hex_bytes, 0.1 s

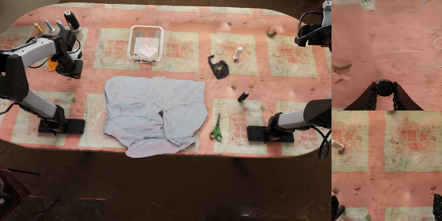R 528 656 521, 3 88 47, 100 -1 -5, 94. L -416 923 522, 0 100 1, 100 0 -3, 19. Camera 962, 0 94 35, 100 0 0

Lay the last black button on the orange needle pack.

80080080080080080000086D7628018017F97BAD49
